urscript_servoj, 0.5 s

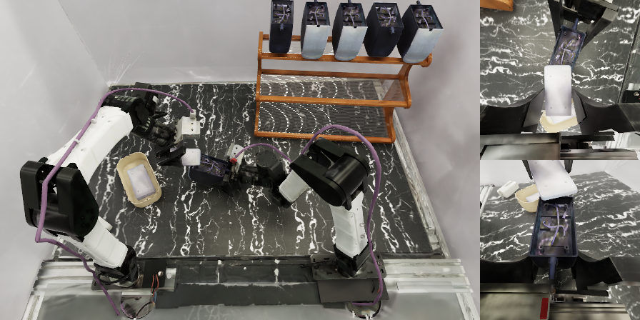R joints 41 116 36 68 -29 -5, 284 52 50, 31 93 -18, 95 -32 -2, 61. L joints -14 96 80 -62 35 72, 311 155 148, 4 -60 -80, -100 -2 -3, 59. Camera -139 -20 849, 51 0 -86, -4 -100 -2
servoj([0.7179, 2.0192, 0.6287, 1.1837, -0.5144, -0.0831]) # right
rq_move(87) # right
servoj([-0.2405, 1.6739, 1.3955, -1.0907, 0.6131, 1.2616]) # left
rq_move(91) # left

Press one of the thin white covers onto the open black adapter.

servoj([0.7232, 2.0164, 0.6269, 1.1691, -0.4902, -0.0823]) # right
rq_move(143) # right
servoj([-0.4450, 1.8407, 1.5570, -1.1825, 0.7072, 1.4215]) # left
rq_move(145) # left
